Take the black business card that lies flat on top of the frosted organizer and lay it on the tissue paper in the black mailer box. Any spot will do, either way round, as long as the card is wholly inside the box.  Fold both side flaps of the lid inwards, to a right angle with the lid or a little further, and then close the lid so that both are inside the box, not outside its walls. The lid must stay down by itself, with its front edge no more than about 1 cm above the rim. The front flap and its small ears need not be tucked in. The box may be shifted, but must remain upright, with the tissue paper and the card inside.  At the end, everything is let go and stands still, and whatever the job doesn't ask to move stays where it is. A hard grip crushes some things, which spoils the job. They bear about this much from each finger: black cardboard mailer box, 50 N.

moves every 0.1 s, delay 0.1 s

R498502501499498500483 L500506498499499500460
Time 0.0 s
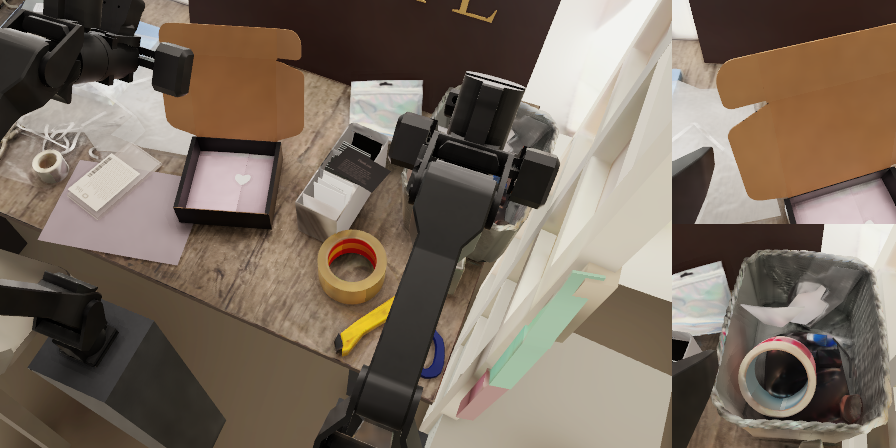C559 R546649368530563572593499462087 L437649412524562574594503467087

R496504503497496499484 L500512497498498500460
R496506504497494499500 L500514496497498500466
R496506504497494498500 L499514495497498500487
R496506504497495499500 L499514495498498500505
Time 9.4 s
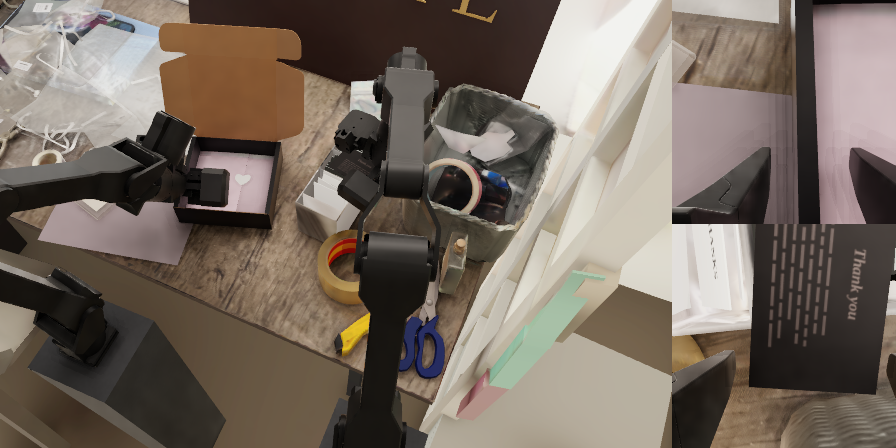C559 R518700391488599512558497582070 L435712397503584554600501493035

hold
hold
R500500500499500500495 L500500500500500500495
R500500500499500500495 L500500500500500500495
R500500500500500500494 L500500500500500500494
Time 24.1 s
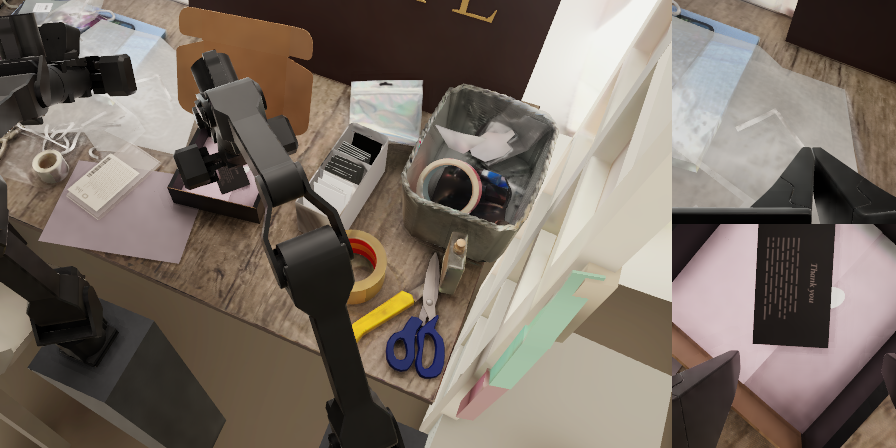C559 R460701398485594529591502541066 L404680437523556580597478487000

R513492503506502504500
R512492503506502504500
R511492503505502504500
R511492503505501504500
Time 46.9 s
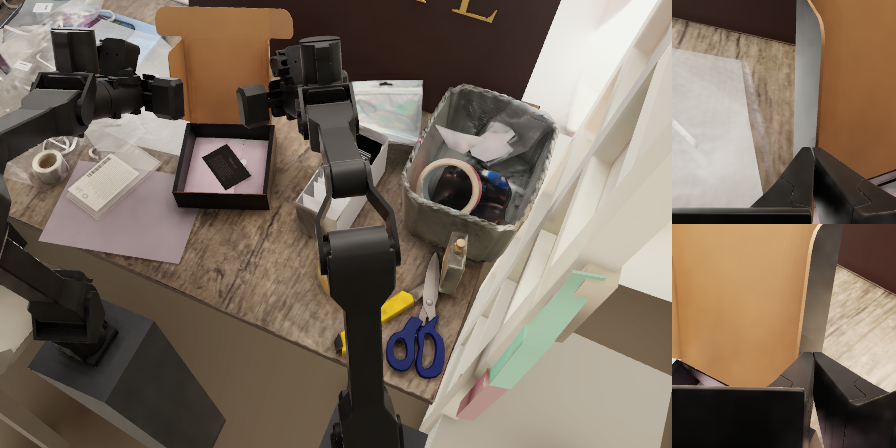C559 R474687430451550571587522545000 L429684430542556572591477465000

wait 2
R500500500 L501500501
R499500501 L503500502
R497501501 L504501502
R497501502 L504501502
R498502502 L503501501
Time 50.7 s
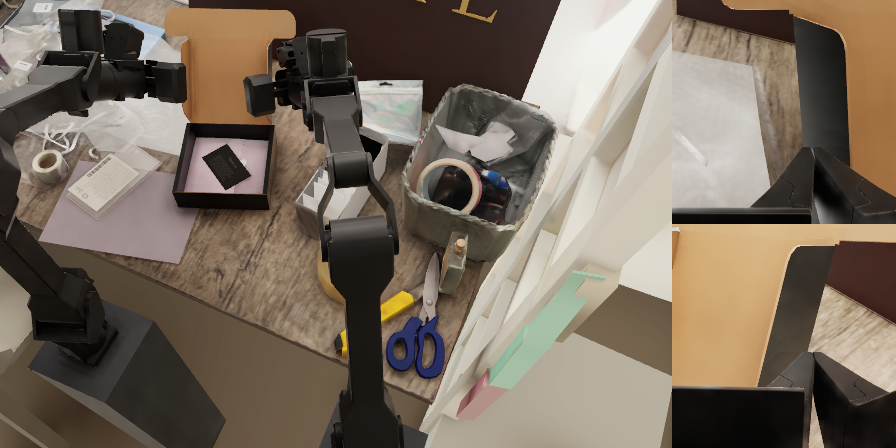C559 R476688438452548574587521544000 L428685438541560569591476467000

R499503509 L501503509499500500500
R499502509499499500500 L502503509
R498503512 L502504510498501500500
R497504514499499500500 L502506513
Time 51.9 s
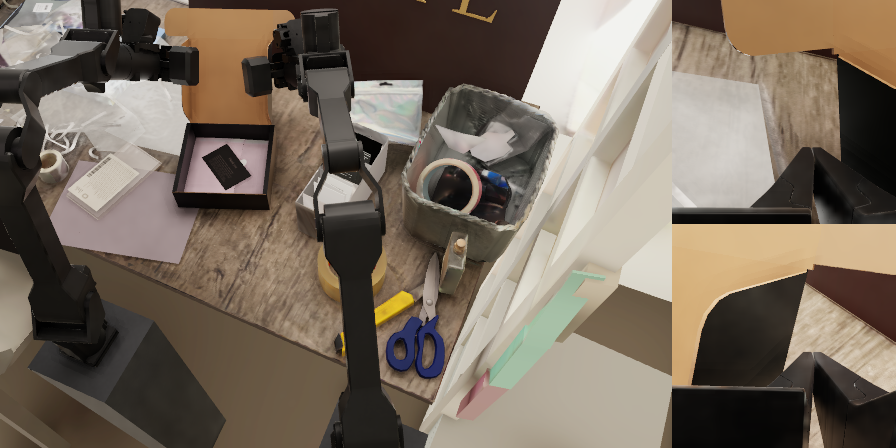C559 R473693452451552570587522544000 L431691452542564565591475466000

R493495504 L508494504501501499500
R494490500501499501500 L506491499503501499500
R497488495502499501500 L502488495505501499500
R497487492503499500500 L502487492506501500500
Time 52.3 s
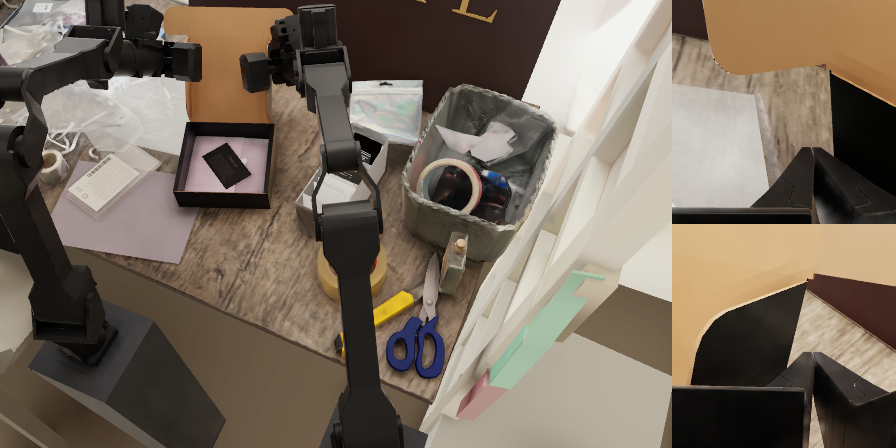C559 R473692453451551571587522544000 L432689452542562566590476465000

R497486492503499500500 L502487493506501500500
R497487490503499501500 L501488491506500499500
R497488489504499501500 L500488490506500499500
R498489489504499501500 L501488489506501499500
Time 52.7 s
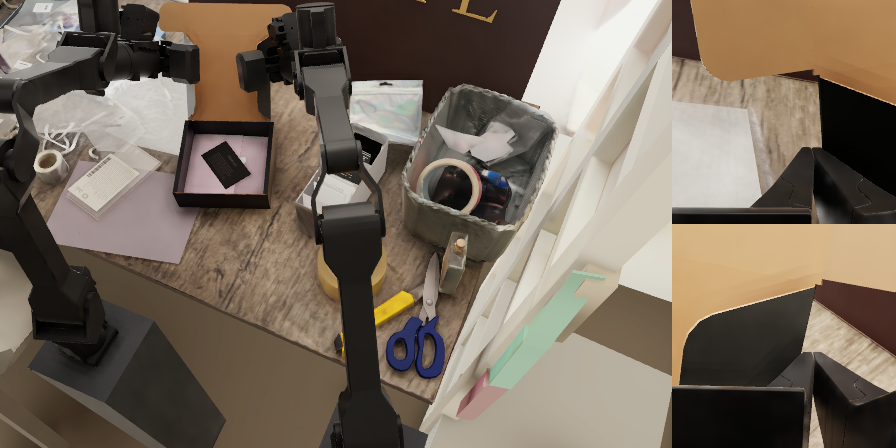C559 R472687450450548572587521546000 L433684449543556571590478463000

R498489490504499501500 L501489490506501499500
R498491488505499501500 L501491489508500499500
R498492486507499501500 L500492487509500499500
R497493485507499501500 L500493486509500499500
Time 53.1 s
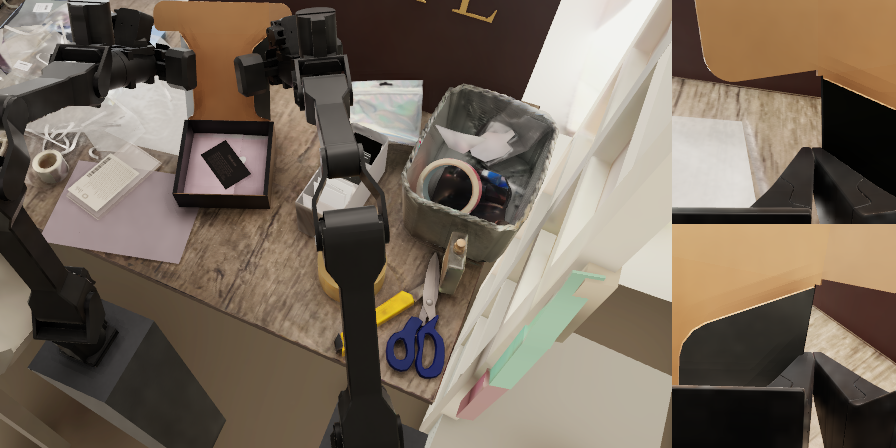C559 R472683445449543575586518548000 L433680445544548576590481460000

R497494486507499501500 L500494487508500499500
R498496492504500500500 L501497492505501500500
R498498492504499501500 L501499492504501500500
R498498491505499501500 L501499490506501500500
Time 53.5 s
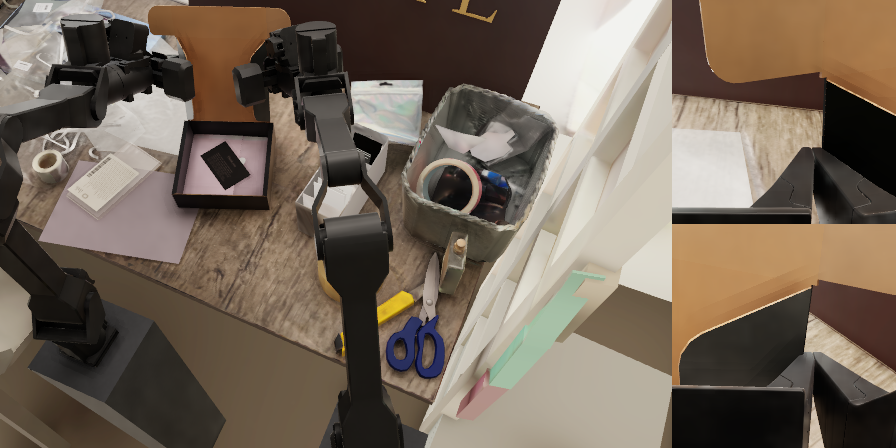C559 R471681441449536578586515549000 L433678441544540580590484459000

R498499489505499501500 L501498489507500499500
R497498490505499501500 L500498491506500499500
R498498491504499501500 L500499492505501499500
R498499491504499501500 L501499492504501500500
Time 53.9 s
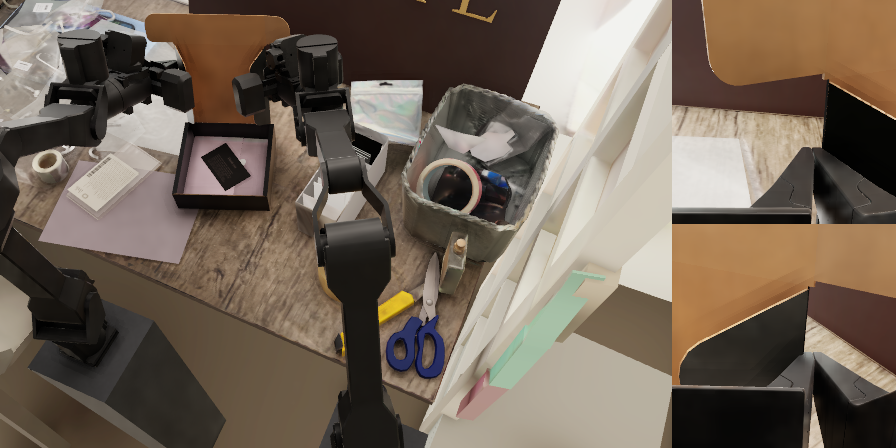C559 R471680438448530580585513550000 L433678437544533583590487457000

R498499493 L501498493504500500500
R498500494503499500500 L501499494503500500500
R498500494 L501500494503501499500
R497500494503499500500 L501500495504501499500
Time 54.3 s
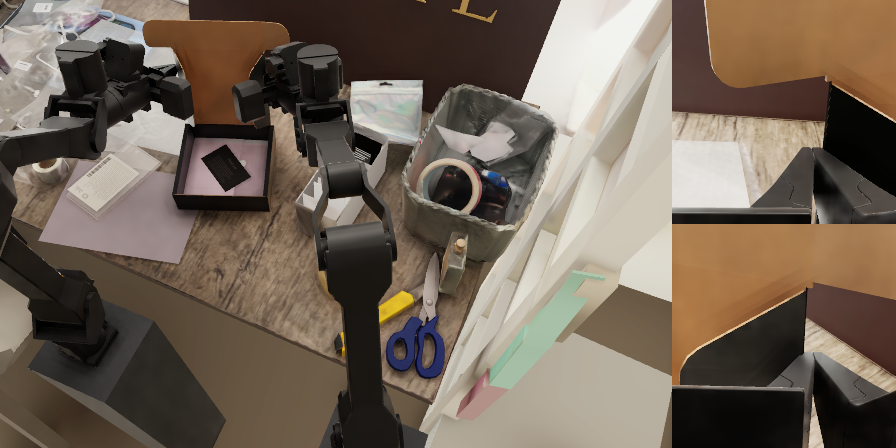C559 R471680436448527581585512551000 L433677435544530585590489457000

R498499495 L501500495504501499500
R498500495503499501500 L501500495503501500500
R498499495503499501500 L501500494503500500500
R498499494 L501501494
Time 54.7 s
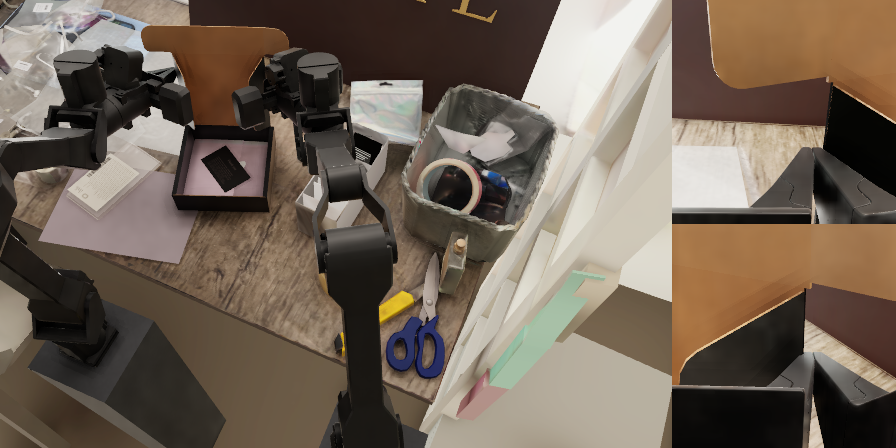C559 R471680434447524582585511552000 L432678434545525586589490456000

R498499494503499500500 L501500495503501499500
R498499494503499500500 L500499495503501500500
R498500495503499500500 L500500495503501500500
R498500495502499501500 L501500495503500500500
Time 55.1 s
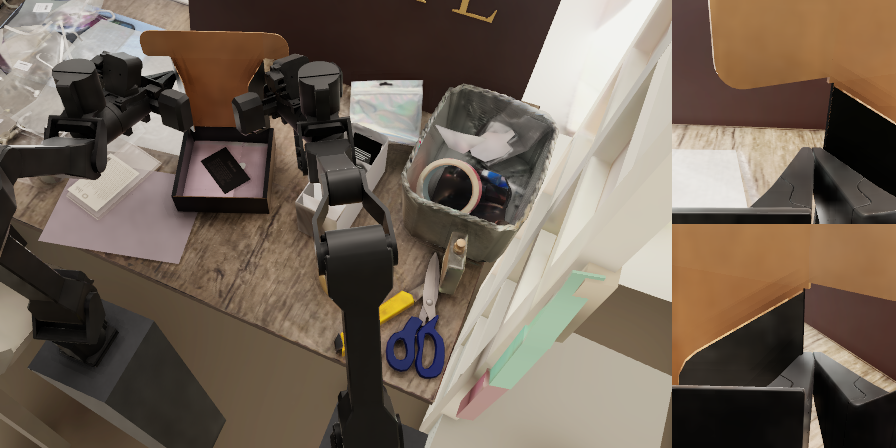C559 R471680432447521582585509552000 L432678431545522587589492456000

R497500494502499501500 L501501495503500499500
R497500495 L501500496
R498500498 L501500497
hold
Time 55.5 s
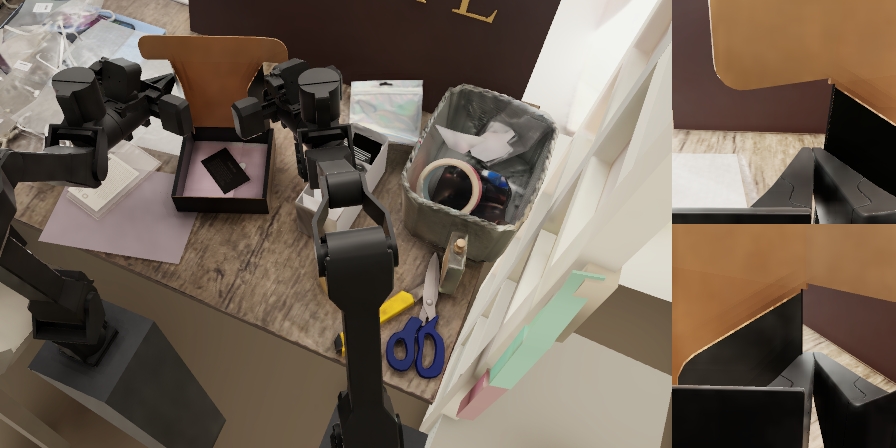C559 R471680430447518583584508553000 L432678430545518587589493456000

R498499499
R498499499
R498499499
hold
R504500496500501500500 L499500496
R508499492500502500500 L496500493501499500500
R511498490500502499500 L494501491
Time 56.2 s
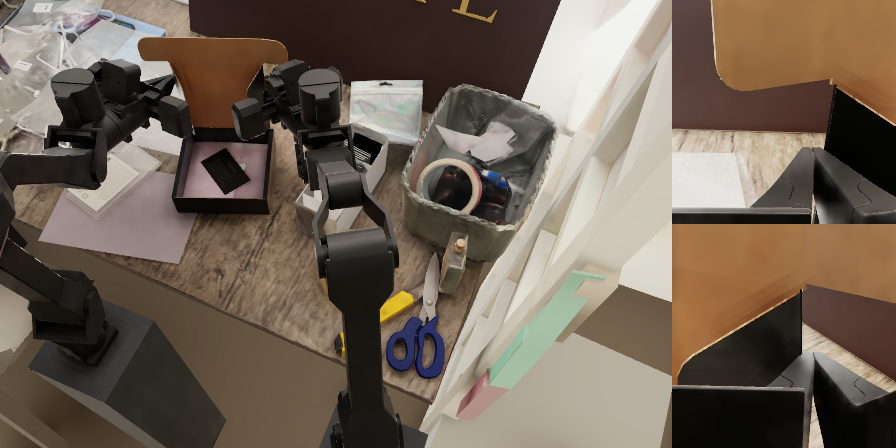C559 R471680429447518582584508553000 L432678429545518587589493455000

R513498491499503499500 L492500492500498501500
R514498491499503500500 L492500492
R510498493 L494500494
R509499493499503500500 L497501494501498500500
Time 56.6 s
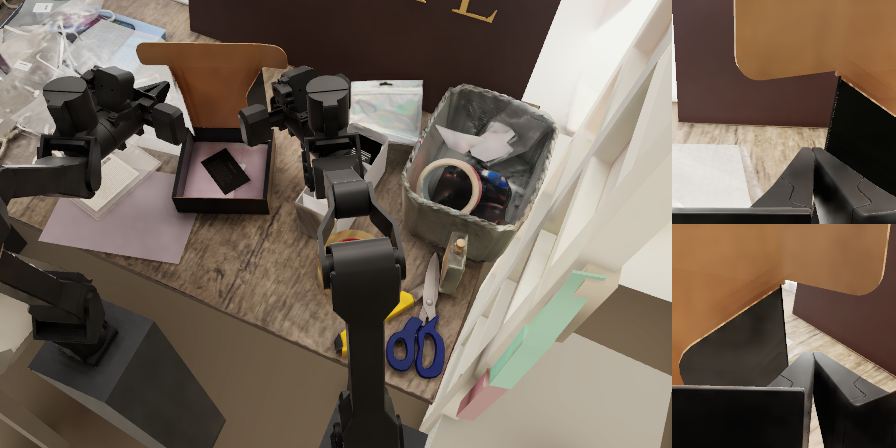C559 R475679425449520583586509551000 L430678425544518588590493456000

R510498491499504499500 L498501492
R511497489499504499500 L498501490501498501500
R511498489498503499500 L496501491
R511498489498504500500 L497501491501498500500
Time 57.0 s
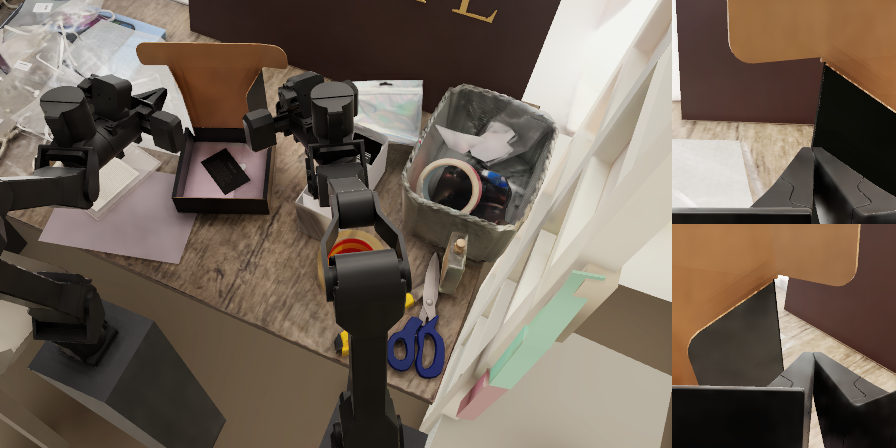C559 R478678421452521585588509547000 L430678422543517589590494457000

R512497489498504500500 L497501490
R512497489498504499500 L497501490500498500500
R508498493499503499500 L497501494
R507498492499503500500 L499501494501498501500
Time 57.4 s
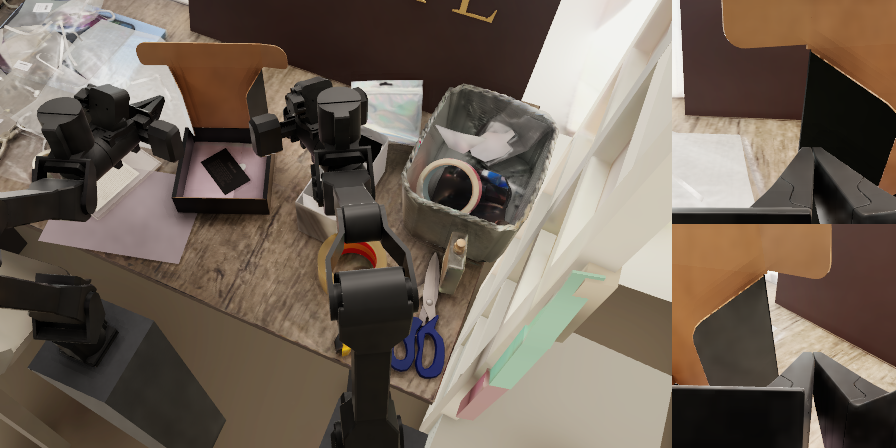C559 R482677417456524586590510543000 L429678418542517589591494459000

R508498489498502500500 L502501493
R510497488497503499500 L502502491501498501500
R510496488497503499500 L502502492
R509497488497503500500 L502503491500498501500
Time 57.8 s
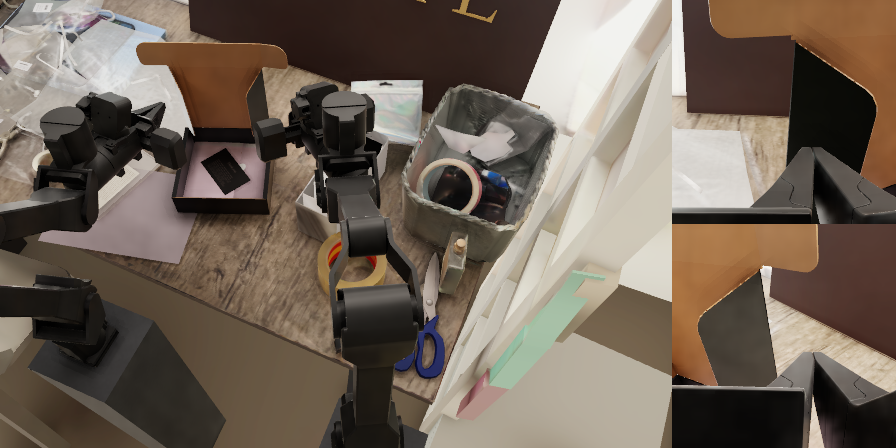C559 R485676413458526587591510540000 L430679415540516590592495460000

R510497488498503500500 L502503491500497501500
R510498488498503499500 L502502491
R507499492 L501501495
R507498492498502500500 L505501498501499500500
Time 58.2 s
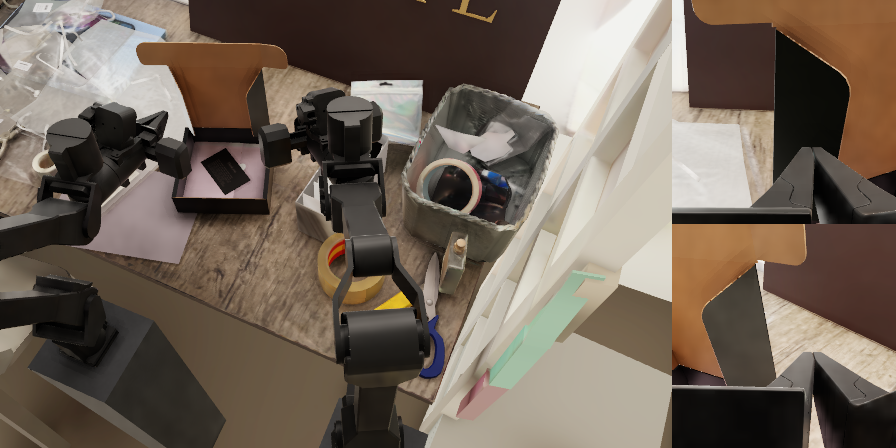C559 R488675408461529587592511537000 L431680411538517591592497462000

R509498490498503500500 L509503499
R510497488497503500500 L512503498501499501500
R510498487497503499500 L511503498
R510497487498503499500 L512503499501499502500
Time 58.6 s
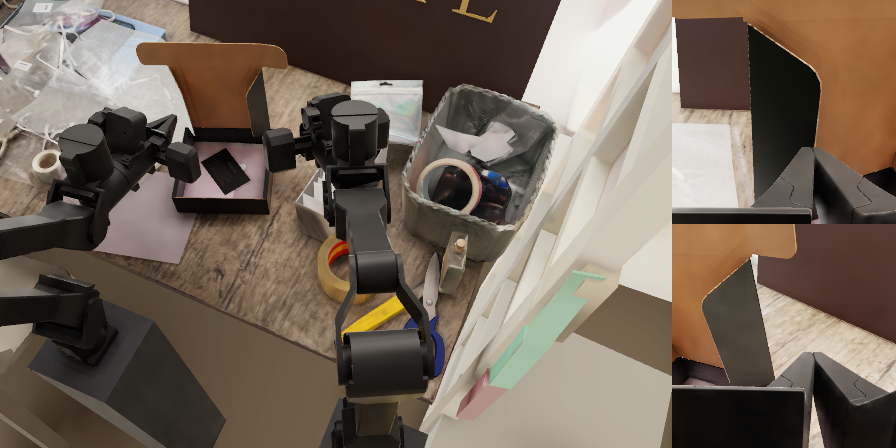C559 R491674404464532587593512534000 L436681410538516591592497462000

R510497488498503499500 L511504499
R510497488497503500500 L511503499
R507498492498502500500 L506502500501500501500
R507498492498502500500 L506501502
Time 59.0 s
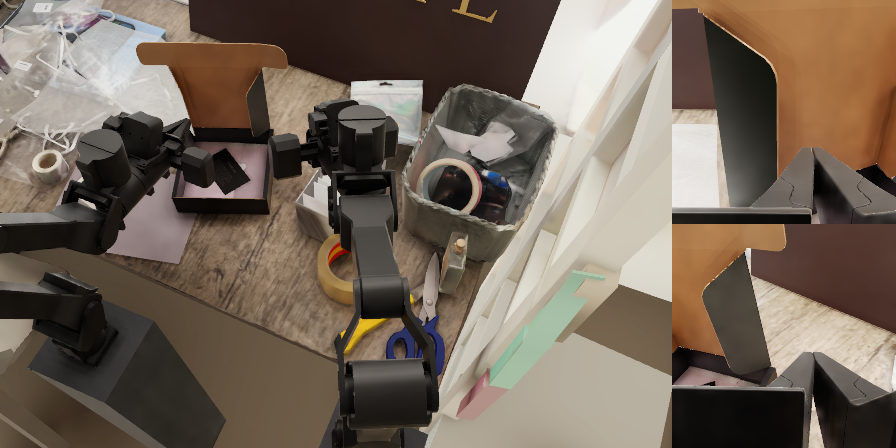C559 R494672399466535587594513531000 L441682409538516591593499462000

R508498490498503499500 L508502503501499501500
R509497487498503499500 L511502503
R510497487498503499500 L510501503501498501500
R510497487497503500500 L510502504
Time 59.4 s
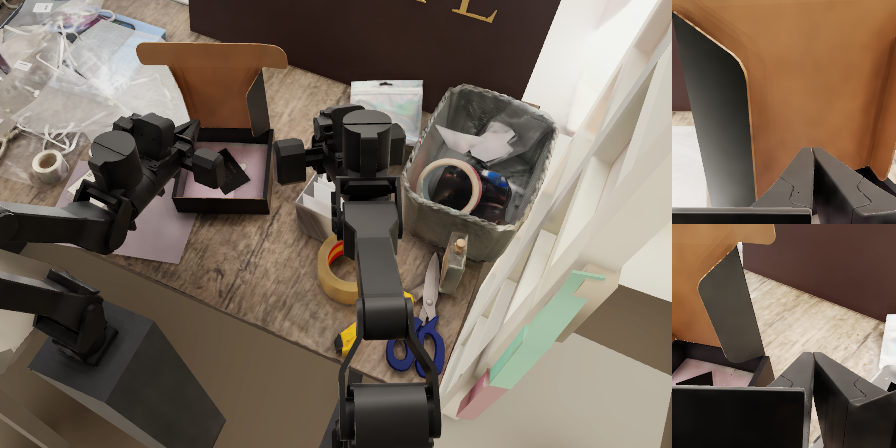C559 R496671395469538587595513528000 L445683410538515591592501462000

R510497488497503500500 L510502504501498501500
R509498488497503500500 L509501504
R507498492 L506500502
R507497492499502499500 L504500504501498500500
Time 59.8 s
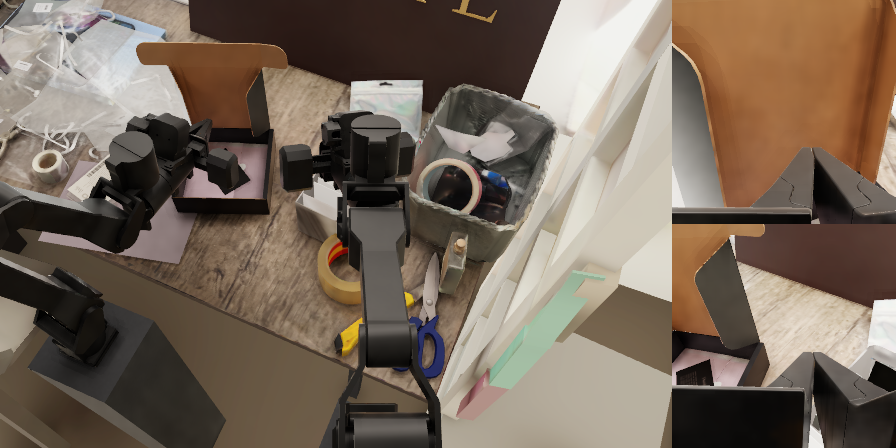C559 R499670390472541587596514525000 L449684411536515592593502463000

R508498489498503499500 L505501507501497501500
R510497487498503499500 L507501508501497501500
R510497488498503500500 L506500508500497501500
R510497488497503499500 L506500507500497500500
